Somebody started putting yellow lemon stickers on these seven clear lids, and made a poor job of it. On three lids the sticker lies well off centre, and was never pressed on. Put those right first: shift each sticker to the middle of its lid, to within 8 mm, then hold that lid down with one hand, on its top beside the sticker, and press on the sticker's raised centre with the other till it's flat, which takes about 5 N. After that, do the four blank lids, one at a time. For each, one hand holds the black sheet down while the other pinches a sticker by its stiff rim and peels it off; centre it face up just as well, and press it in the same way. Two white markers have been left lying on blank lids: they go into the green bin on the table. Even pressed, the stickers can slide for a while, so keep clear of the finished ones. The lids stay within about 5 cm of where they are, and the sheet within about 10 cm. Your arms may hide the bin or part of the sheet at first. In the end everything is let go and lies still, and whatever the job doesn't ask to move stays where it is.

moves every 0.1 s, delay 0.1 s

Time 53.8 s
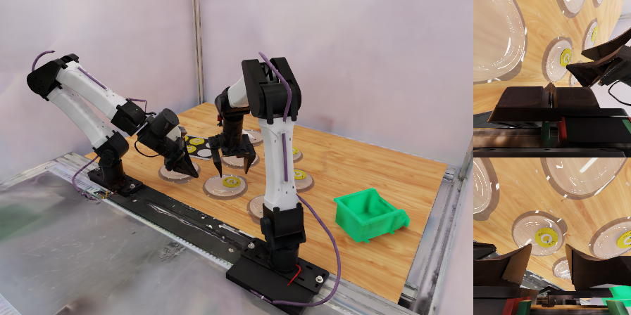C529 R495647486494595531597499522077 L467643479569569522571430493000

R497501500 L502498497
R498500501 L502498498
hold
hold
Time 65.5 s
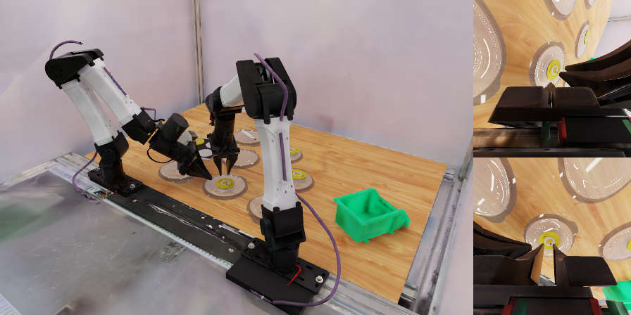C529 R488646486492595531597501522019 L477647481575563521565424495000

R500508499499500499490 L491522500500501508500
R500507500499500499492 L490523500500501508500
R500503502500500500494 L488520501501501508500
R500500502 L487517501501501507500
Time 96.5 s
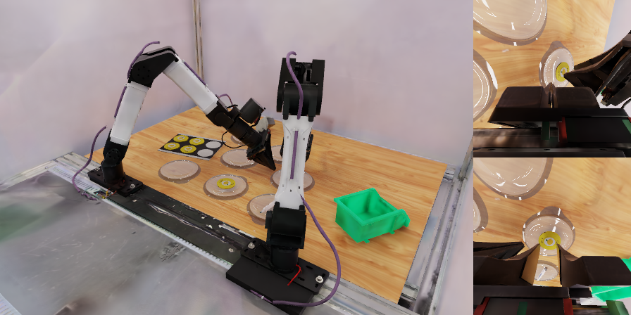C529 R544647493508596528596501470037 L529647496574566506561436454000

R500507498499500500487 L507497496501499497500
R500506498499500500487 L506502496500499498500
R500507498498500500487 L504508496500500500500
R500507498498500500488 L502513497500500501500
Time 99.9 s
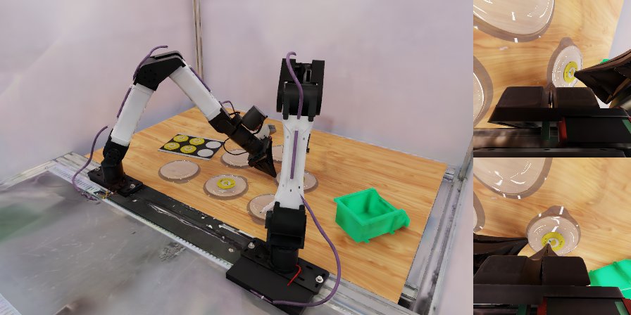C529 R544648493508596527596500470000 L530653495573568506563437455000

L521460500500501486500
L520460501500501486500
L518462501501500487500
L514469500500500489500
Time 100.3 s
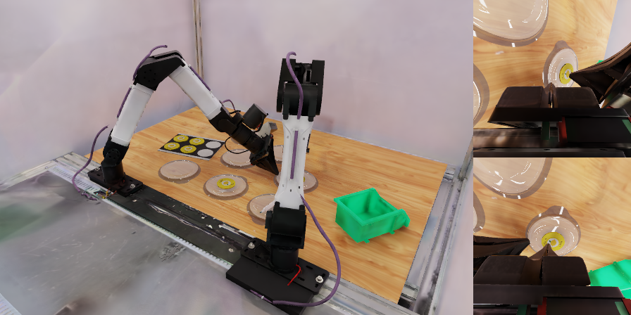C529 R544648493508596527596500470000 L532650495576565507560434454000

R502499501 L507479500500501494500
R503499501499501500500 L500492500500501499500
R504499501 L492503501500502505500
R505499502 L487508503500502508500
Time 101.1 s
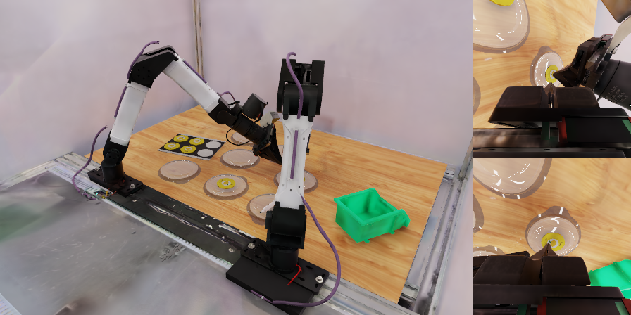C529 R544649493508596526596500470000 L534641495580560505556431454000

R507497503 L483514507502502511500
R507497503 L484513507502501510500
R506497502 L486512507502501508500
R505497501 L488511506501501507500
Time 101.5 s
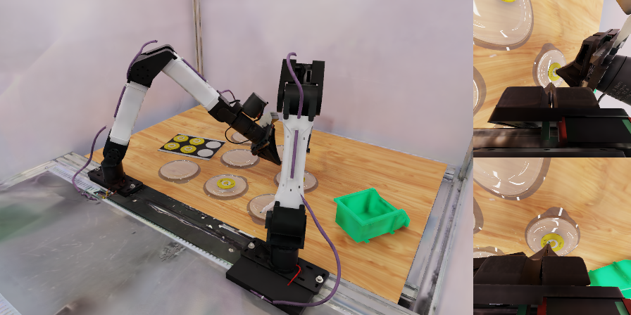C529 R545649493508596526595500470000 L533642495577564505558433454000

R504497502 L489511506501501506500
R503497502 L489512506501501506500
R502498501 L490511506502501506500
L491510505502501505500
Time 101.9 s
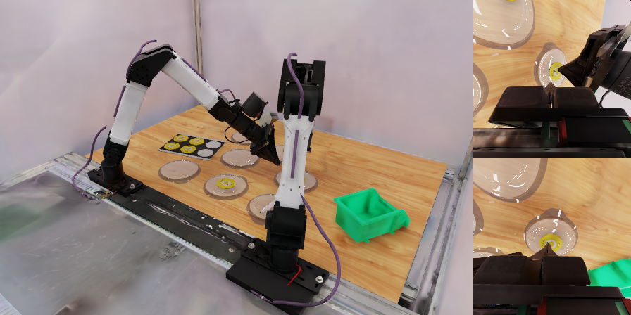C529 R546648493508596526595500469000 L532642495576565504559434453000

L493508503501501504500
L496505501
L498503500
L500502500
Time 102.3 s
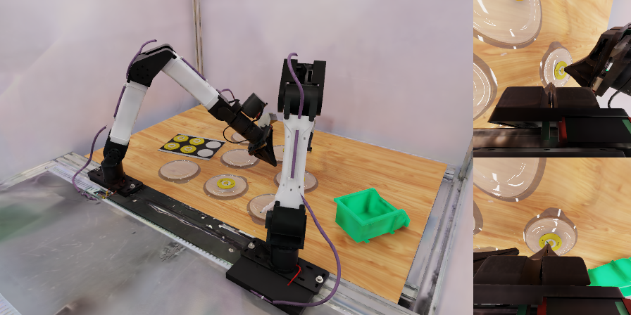C529 R546648493508597525595500469000 L530644497573568505561437452000

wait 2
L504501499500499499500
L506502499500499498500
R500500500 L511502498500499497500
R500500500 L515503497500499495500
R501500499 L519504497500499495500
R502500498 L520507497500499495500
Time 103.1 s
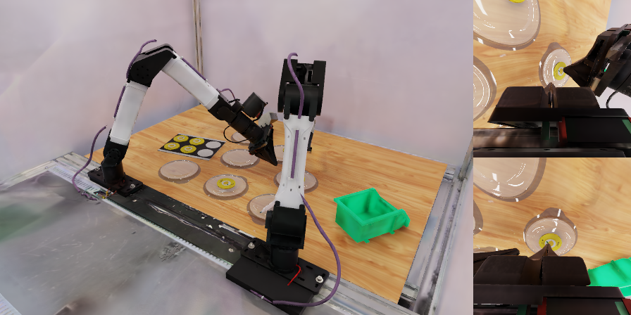C529 R546648493508597525595500469000 L531643497575566505560436451000

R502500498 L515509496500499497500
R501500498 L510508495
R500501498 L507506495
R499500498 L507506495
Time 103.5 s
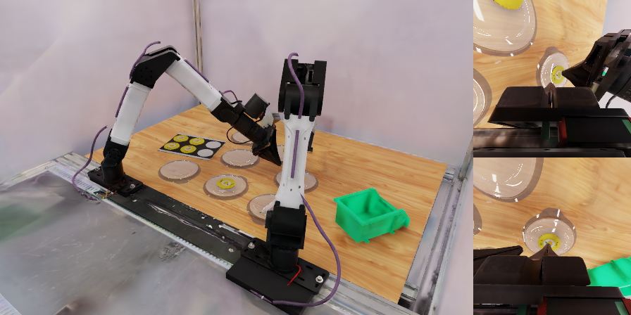C529 R547648493508597525595500468000 L534644497576565505558435451000

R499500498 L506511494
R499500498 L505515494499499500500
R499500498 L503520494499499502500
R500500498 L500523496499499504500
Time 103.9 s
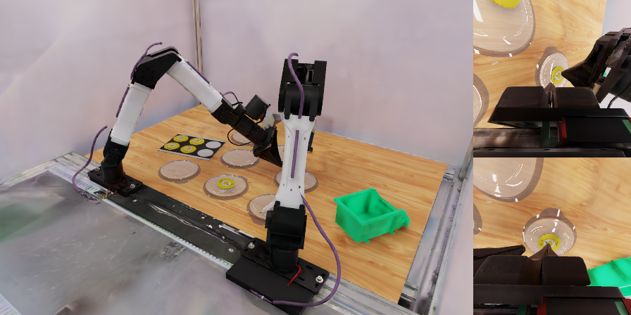C529 R547648493508597525595500468000 L534645497577564505558435451000

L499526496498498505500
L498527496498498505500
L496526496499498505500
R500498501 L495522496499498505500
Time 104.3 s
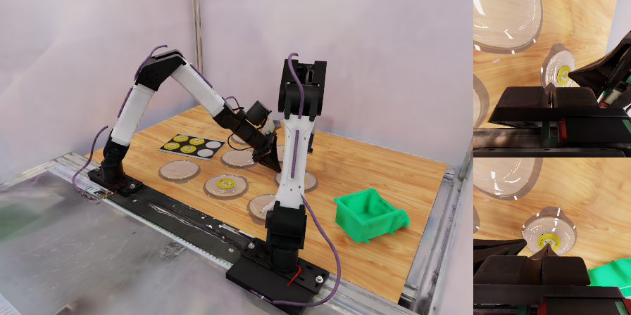C529 R547649492508597524595500468000 L534651496574567504560437451000

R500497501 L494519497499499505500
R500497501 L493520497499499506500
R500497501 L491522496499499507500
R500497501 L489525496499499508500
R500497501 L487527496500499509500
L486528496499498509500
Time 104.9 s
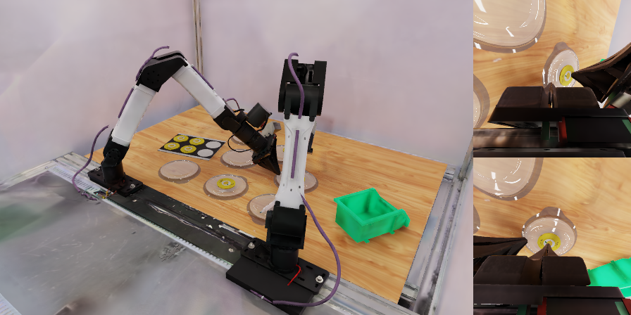C529 R547649492508597525595500469000 L533652496573568504561437452000

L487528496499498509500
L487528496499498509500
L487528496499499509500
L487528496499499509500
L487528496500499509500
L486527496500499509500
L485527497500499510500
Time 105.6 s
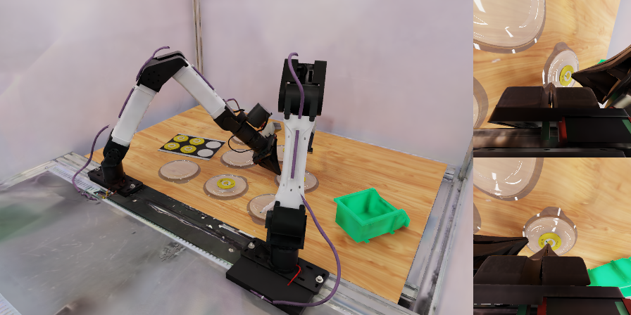C529 R547648492508596525595500469000 L534652496574568504561437452000

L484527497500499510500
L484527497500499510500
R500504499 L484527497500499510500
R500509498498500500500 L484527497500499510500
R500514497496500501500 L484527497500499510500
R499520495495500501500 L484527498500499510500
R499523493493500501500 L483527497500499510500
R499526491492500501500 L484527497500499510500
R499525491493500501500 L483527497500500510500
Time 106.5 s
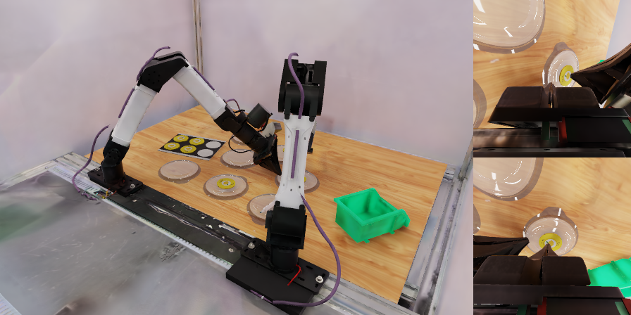C529 R547649492508597524595500469000 L534652496574567504561436452000

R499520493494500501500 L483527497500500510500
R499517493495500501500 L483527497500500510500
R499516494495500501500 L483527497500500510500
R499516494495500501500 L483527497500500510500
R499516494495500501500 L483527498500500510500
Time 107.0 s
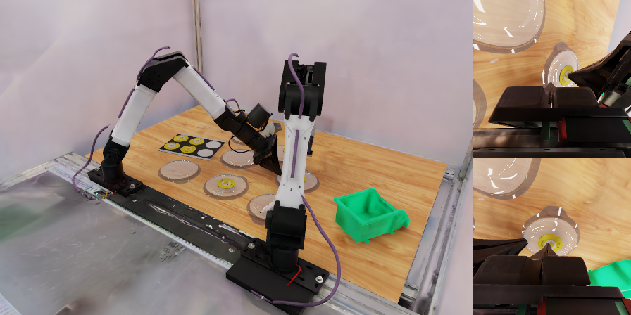C529 R547651492507597522595500469000 L534652496574567505561436453000

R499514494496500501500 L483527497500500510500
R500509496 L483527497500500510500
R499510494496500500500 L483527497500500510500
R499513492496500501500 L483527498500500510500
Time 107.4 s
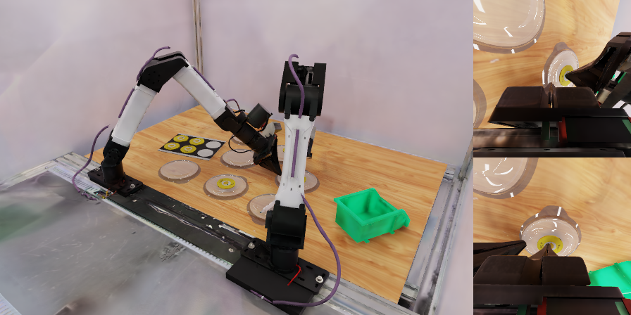C529 R546653491507598521595500469000 L534652496574567505561436453000

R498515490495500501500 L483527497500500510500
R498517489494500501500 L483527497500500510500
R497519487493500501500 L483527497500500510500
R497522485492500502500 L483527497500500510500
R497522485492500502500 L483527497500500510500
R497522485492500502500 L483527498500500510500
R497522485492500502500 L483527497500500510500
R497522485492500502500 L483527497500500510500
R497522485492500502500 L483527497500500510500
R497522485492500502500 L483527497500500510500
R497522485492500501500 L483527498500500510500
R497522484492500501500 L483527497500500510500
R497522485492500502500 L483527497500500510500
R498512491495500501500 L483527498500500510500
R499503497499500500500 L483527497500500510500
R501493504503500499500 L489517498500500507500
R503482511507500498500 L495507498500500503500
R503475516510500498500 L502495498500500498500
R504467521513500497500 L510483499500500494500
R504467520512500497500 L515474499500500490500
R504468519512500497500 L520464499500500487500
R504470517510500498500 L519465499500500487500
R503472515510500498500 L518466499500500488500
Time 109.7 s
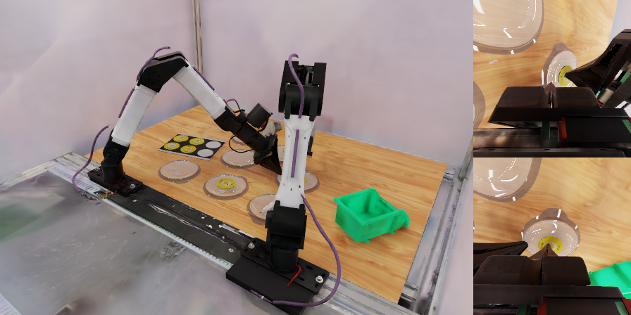C529 R547652493508597523595500469000 L535651496575566505560436453000

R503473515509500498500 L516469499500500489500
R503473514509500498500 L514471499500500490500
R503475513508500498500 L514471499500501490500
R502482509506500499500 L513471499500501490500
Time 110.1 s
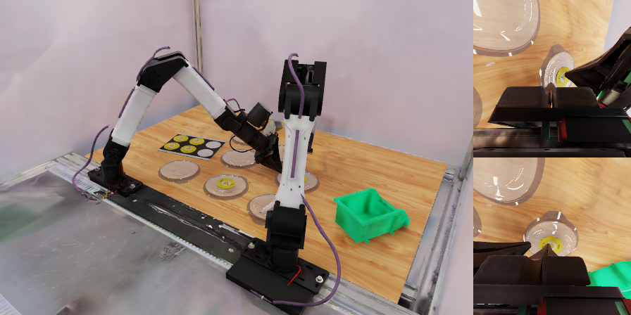C529 R547648495509596527595501469000 L536650496576565505559434453000

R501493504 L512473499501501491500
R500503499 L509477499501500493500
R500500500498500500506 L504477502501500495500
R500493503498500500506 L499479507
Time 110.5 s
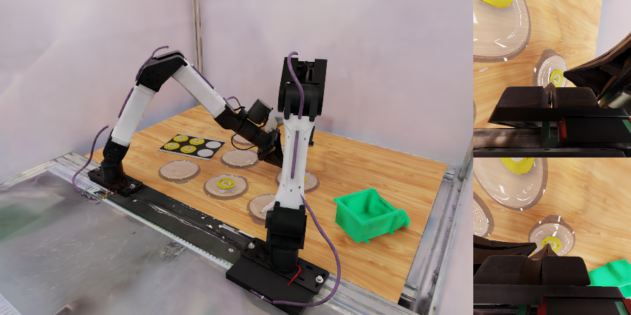C529 R548643497510594532595501469000 L539645496580560505555431452000

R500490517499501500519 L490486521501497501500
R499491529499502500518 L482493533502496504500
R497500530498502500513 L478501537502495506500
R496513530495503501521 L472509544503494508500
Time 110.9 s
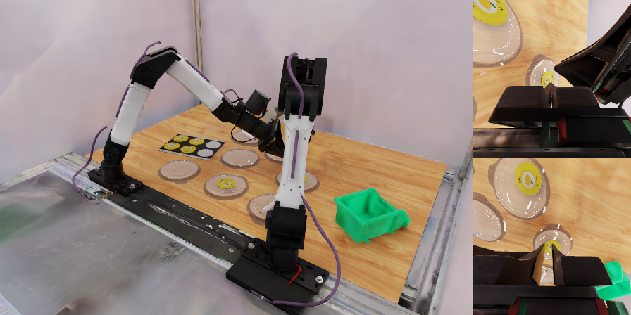C529 R549636504511592538595502469018 L540638497583555506551429452000

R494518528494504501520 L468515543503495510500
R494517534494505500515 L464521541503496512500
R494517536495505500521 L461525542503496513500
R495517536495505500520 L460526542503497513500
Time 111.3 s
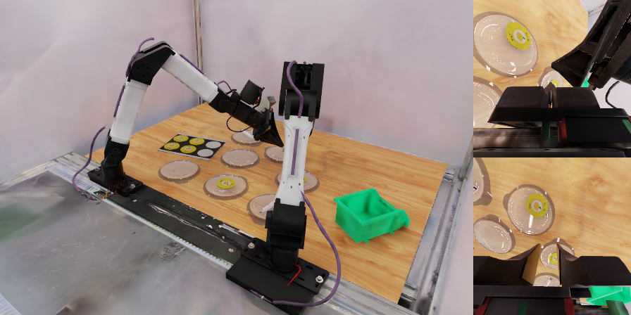C529 R550635519512591541594503467041 L535633512582555515555430455000

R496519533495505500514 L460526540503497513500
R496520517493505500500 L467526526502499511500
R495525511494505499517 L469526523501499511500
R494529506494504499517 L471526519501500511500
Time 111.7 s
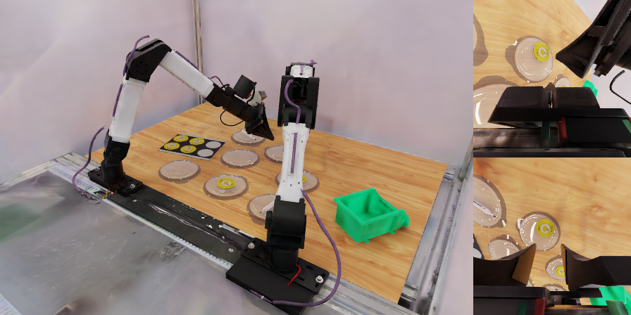C529 R551636533513589544593504464060 L529634525579557522560434456000

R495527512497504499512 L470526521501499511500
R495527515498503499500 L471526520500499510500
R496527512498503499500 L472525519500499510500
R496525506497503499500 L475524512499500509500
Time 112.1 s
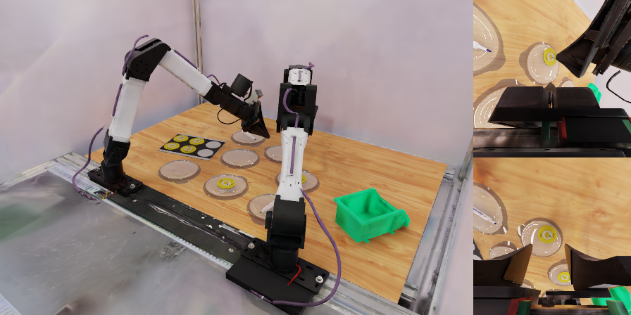C529 R551638538515588545593504463074 L526635531577559525563436456000

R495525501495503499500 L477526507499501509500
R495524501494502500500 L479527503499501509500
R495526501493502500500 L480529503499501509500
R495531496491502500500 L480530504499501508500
